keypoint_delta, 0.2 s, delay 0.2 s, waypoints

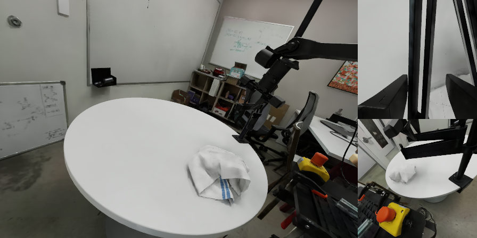R 351 124 589, -10 97 24, 64 25 -73, 33. Camera 371, 12 42 90, 96 -27 0

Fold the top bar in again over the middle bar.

R514503492507511468514498484
